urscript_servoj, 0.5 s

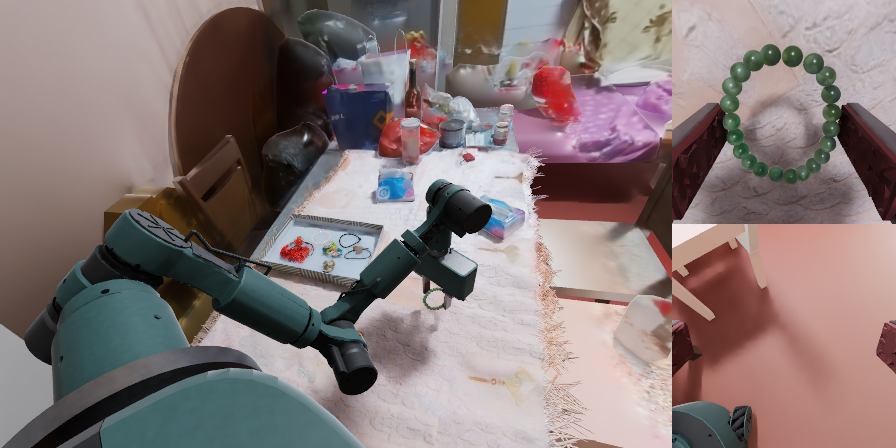R joints 68 -84 70 132 -19 -61 -157, 353 -413 39, 64 1 -77, -1 -100 -3, 86. L joints -129 -108 103 -90 10 121 -11, 584 317 60, 1 -1 -100, -6 -100 0, 50. Base. Head 52 42. Camera 189 40 668, 42 67 -62, 76 -62 -16
servoj([1.1904, -1.4634, 1.2152, 2.3024, -0.3401, -1.0657, -2.7360]) # right
rq_move(0) # right
servoj([-2.2545, -1.8771, 1.7941, -1.5719, 0.1801, 2.1040, -0.1872]) # left
rq_move(108) # left
set_base([0.000, 0.000, 0.0000])
set_head([0.9105, 0.7405])

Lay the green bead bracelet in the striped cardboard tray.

servoj([-2.3592, -1.7638, 1.7184, -1.7365, 0.1103, 2.3359, -0.0359]) # left
rq_move(229) # left
set_base([0.000, 0.000, 0.0012])
set_head([0.9085, 0.7406])
